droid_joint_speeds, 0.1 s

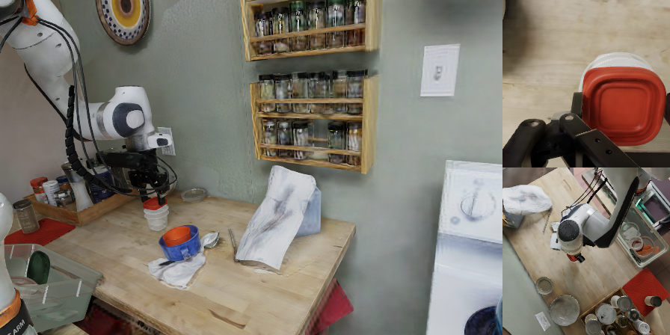R joints 11 6 5 -136 -2 142 13, 482 139 96, 0 -1 -100, -7 100 -1, 68. Camera -92 -620 496, 78 53 -33, 53 -84 -9

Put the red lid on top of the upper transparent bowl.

[-0.01, 0.01, 0.00, 0.01, 0.02, -0.01, -0.03, 0.68]
